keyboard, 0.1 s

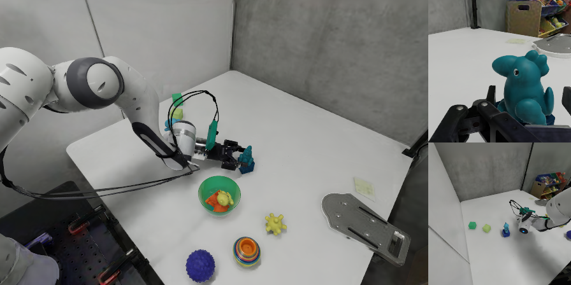R 150 672 618, 98 15 -10, -10 1 -99, 77. Camera 750, 2 69 72, 100 -2 0

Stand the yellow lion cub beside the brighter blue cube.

> a8 r1
